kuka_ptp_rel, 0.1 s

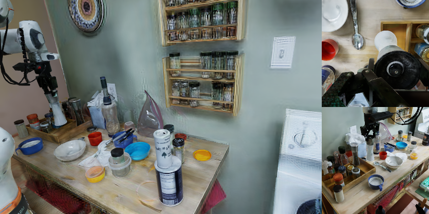R joints 9 6 38 -110 -5 116 47, 413 414 277, 1 0 -100, -2 100 0, 62. Camera -70 -600 526, 77 53 -36, 54 -84 -9

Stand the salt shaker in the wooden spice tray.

PTP_REL {A1 0.64, A2 1.35, A3 -0.31, A4 0.26, A5 -0.82, A6 0.87, A7 0.63}
GRIP(21.5)
